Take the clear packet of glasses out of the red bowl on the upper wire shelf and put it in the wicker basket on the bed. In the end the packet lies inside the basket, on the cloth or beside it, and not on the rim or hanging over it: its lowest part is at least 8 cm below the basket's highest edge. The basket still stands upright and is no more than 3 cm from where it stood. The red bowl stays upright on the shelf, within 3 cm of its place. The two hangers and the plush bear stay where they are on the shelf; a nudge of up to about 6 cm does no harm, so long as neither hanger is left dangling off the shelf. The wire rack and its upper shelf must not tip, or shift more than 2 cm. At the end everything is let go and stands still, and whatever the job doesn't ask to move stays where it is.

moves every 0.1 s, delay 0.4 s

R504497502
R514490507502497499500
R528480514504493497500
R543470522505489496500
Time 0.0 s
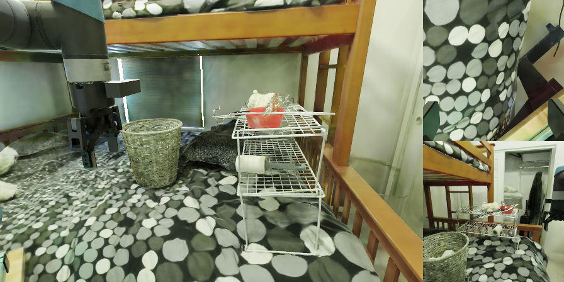C518 R443547362498600502491502400085

R557463529506487495500
R569458535507484494500
R578456540509482492500
R584456544509480491500
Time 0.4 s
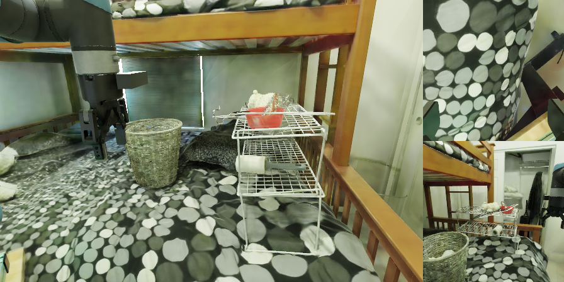C518 R449542365501600505496505400085

R588459547509479490500
R589463549508479489500
R588468549508479488500
R583473548507479488500
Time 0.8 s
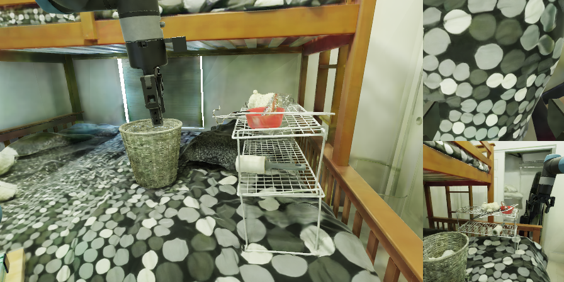C518 R475526377508599515517513402085

R577480545507480488500
R568485542506482489500
R558490537505484490500
R547495531503486492500
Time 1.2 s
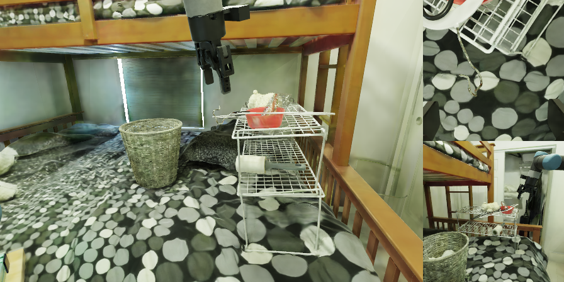C518 R508512394517594528544518412085

R534498523502490494500
R520500515502494496500
R508502507501497498500
R502503503
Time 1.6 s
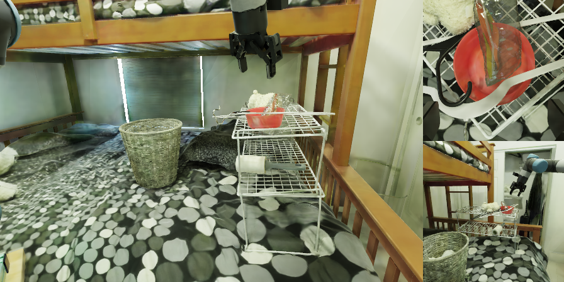C518 R531506406522590538563517424085

R500503501
R500503501
R500503501
R500503501
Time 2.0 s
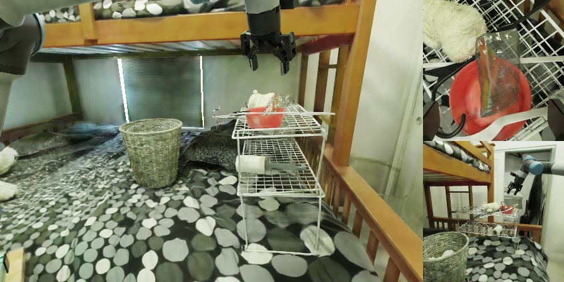C518 R540505412525587542571514431085

hold
hold
hold
hold
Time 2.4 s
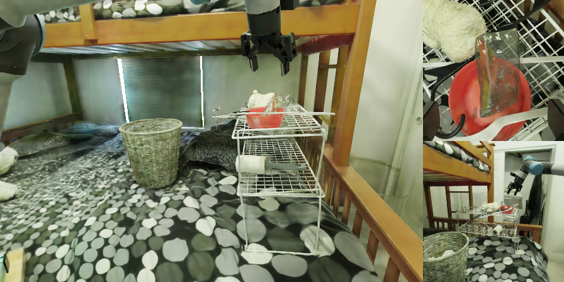C518 R540505412524587542571514431085

R502502501
R507506505502501498500
R515512511505501496500
R521517517508501494500
R524520521510501492500
R524523522511501491500
R522525523512500490500
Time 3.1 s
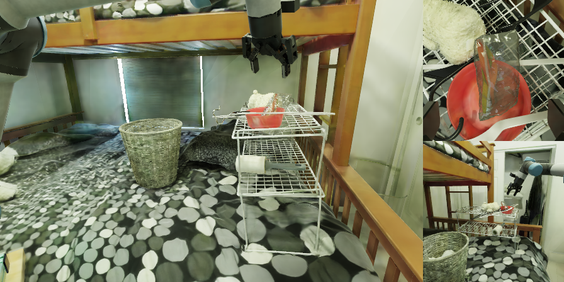C518 R542507413525586543571514431085

R518525522512500490500
R513524520512499491500
R508521516511499492500
R504518513509499493500
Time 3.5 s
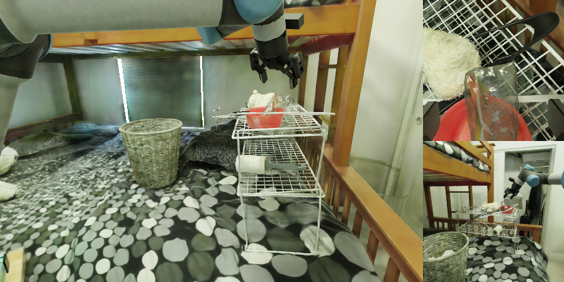C518 R550515421534577553572515432085

R501514509507500494500
R500509505505500497500
R500504502
hold
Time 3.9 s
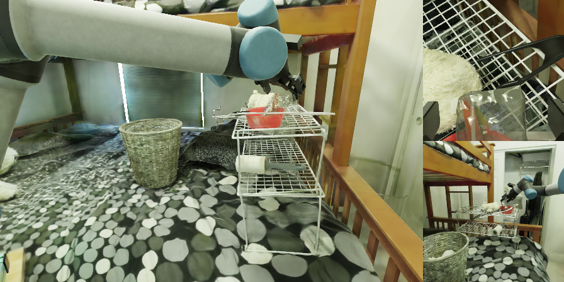C518 R555523428542564564575515435085

R501500498
R501500498
hold
hold
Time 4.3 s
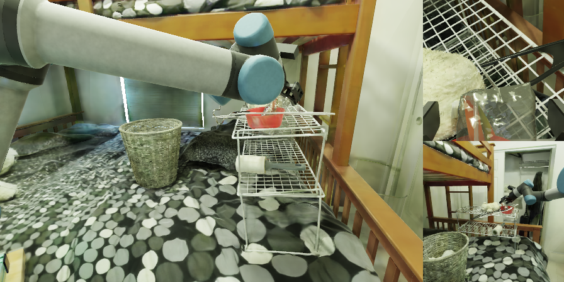C518 R555526430544559568576516437085

hold
R501499499500500500460
R501499499500500500460
R500499500500500500460
R500500500500500500460
R500500500500500500460
R500500500500500500460
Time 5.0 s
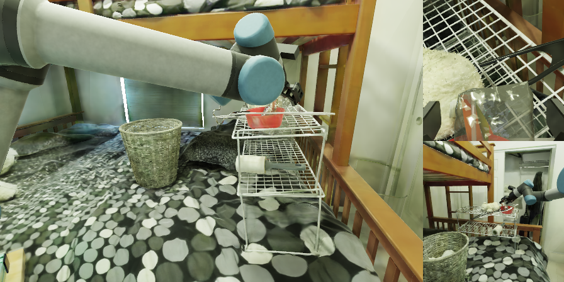C518 R555526430544559568575516436075

R500500500500500500460
hold
hold
hold
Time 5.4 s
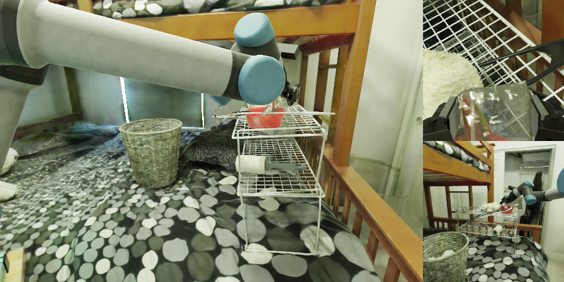C518 R555526429544559568575516436053

hold
R502487502
R503474503
R498458500
R491452497
R480450491498499500490
R474453486497499502490
R467458481496499503490
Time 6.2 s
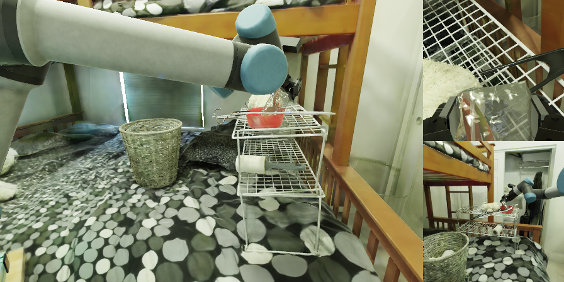C518 R556520430544559567575516436053

R465459479496499503490
R462463478495499502490
R461465477495499502490
R474478485497500501490
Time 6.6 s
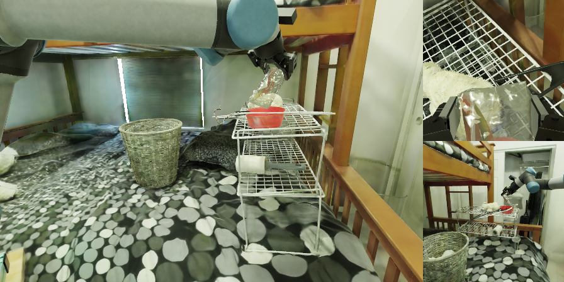C518 R549505426542562566576516437053

R489489493
hold
hold
hold
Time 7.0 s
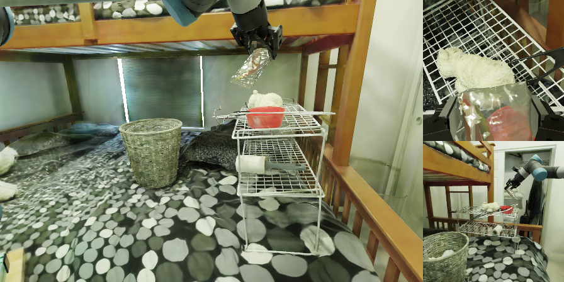C518 R537494420539567563576516437053

hold
R495502508500499500490
R484511530499495500490
R466525562497491500490
R445539593495486500490
R423550614494483499490
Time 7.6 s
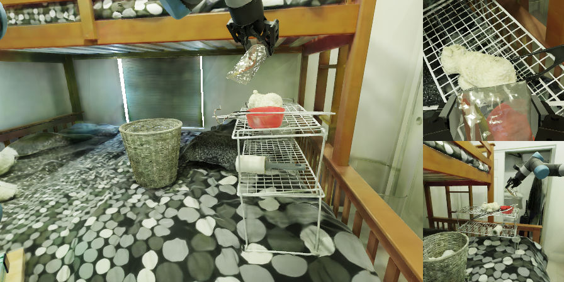C518 R534491419539567563576515436053

R444536578496488499490
R430540581495487499490
R408547591494484499490
R417542580495485499490
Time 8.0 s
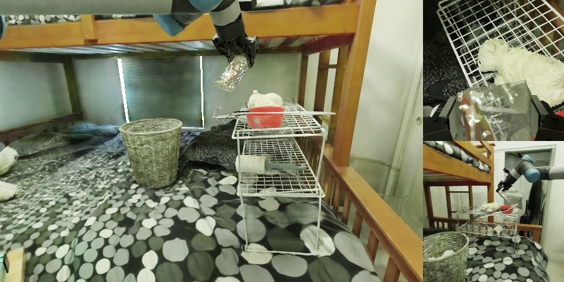C518 R521500442532570564583513445053

R410542572496486498490
R395545571496485497490
R406539562496487498490
R412535548496488498490
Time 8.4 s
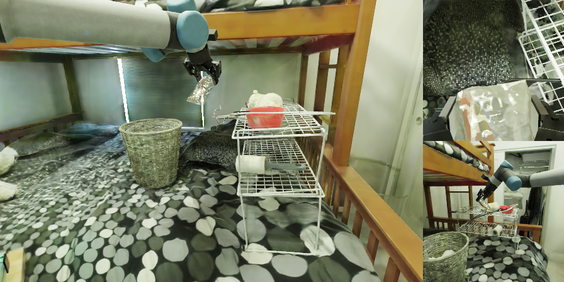C518 R498513471522573564591508459053

R412535542497488498490
R397540546497486497490
R434526526498492498490
R469513511499497499490
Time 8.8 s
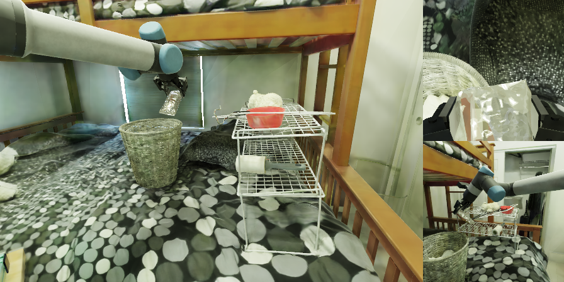C518 R462529498513576564597504476053

R491505503
R498503501
R498503501
R498503501
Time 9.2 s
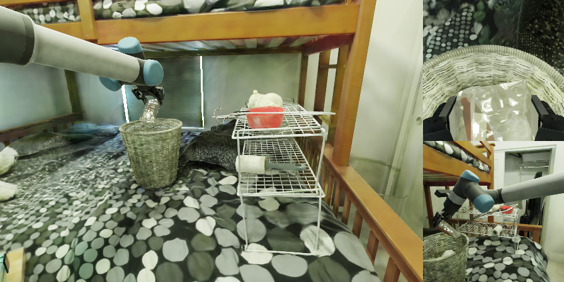C518 R434539511507578563599500489053

R498503501
R499502501
hold
hold
hold
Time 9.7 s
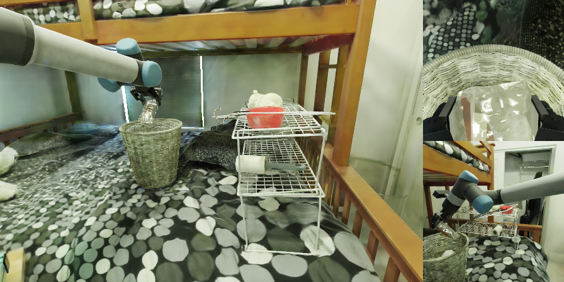C518 R433539512507578563599500489053

hold
R501510504497500500490
R503538512489500502490
R504574520478501503490
R502600521470501503490
R498607515468500502490
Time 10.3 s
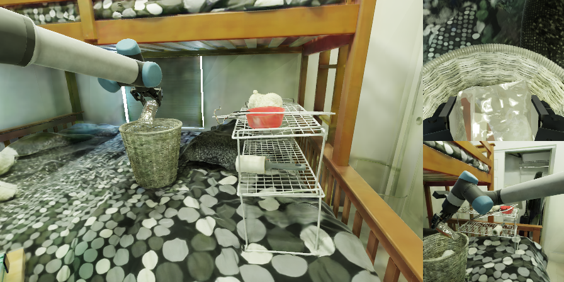C518 R432540512507578562599500489053

R495595507472498502490
R495566501481498501490
R498529500491499500490
R500507500
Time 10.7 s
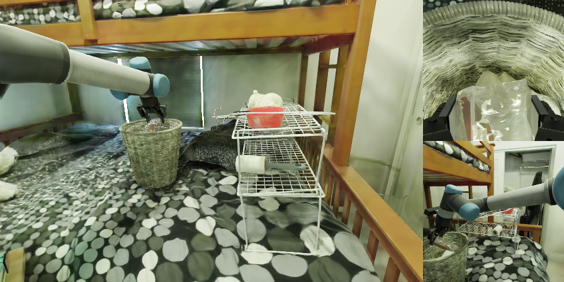C518 R433562517504590543599501488053

hold
hold
hold
R500500500500500500519
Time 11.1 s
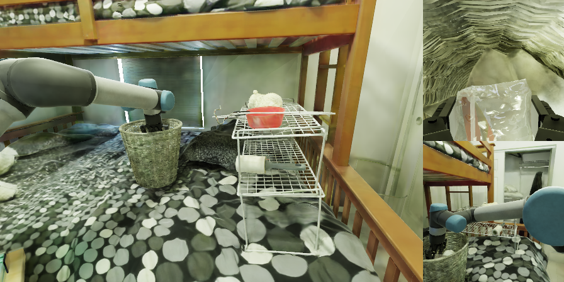C518 R432589519502599517599500490053

R500500500500500500519
R500500500500500500519
R500500500500500500512
hold
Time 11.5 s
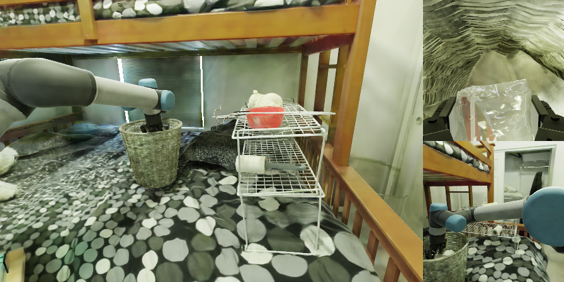C518 R432589519502599517599500490053

hold
hold
hold
hold
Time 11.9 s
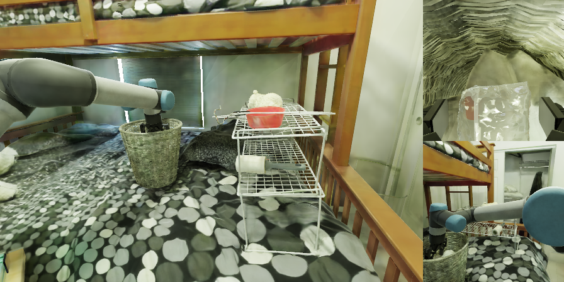C518 R432589519502599517599500490072

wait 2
R500482497
R500465495501500500500
R499447486505500500500
R499441480509500499500
R500438471511500499500
R500438468511500499500
R500441463511501499500
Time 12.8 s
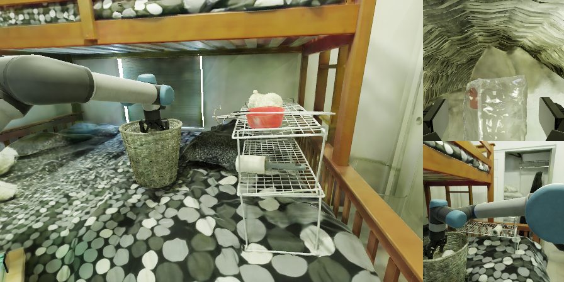C518 R432582518502598518599500490072

R499444461511501499500
R500452461512501499500
R500458463512500499500
R501475477508500499500
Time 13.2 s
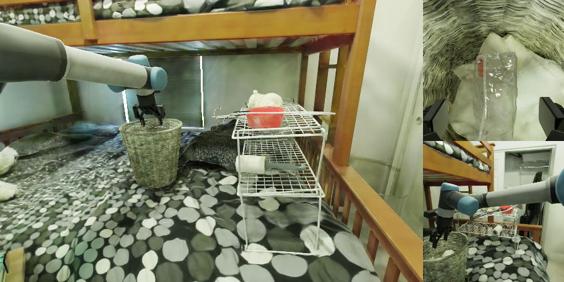C518 R430561508503595530600500490072

R501487489503500499500
R502497499
R502498499
R501498499
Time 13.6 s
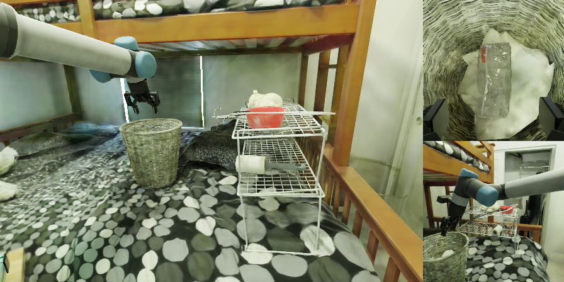C518 R429545495504590543599500490072

R501498499
R501498499
hold
hold
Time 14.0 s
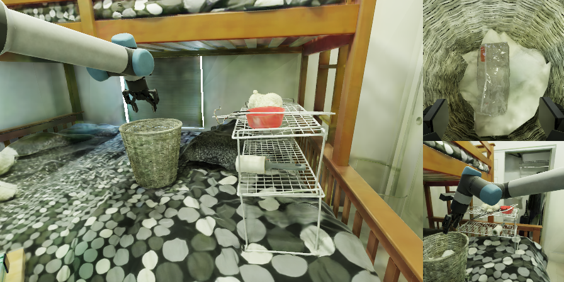C518 R429544494505590544599500490072

hold
hold
hold
hold
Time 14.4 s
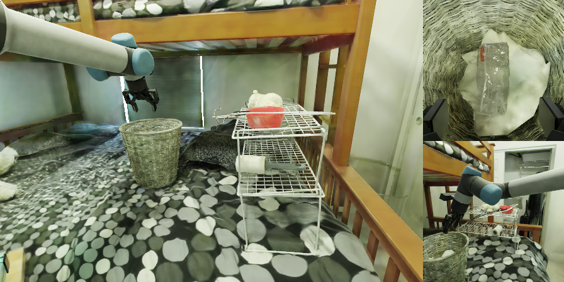C518 R429544494505590544599500490072

hold
hold
hold
hold
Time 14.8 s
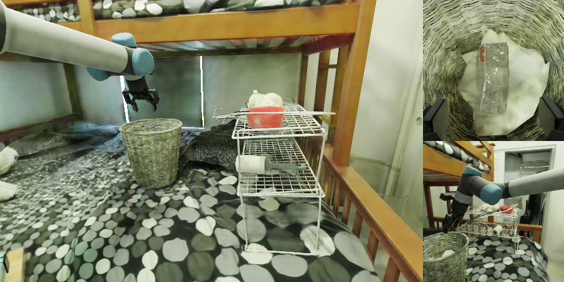C518 R429543494505590544599500490072

hold
hold
hold
hold
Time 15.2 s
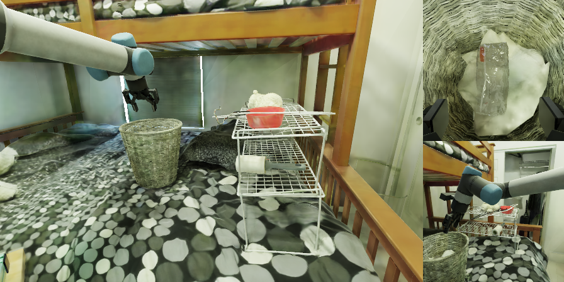C518 R429543494505590544599500490072

done
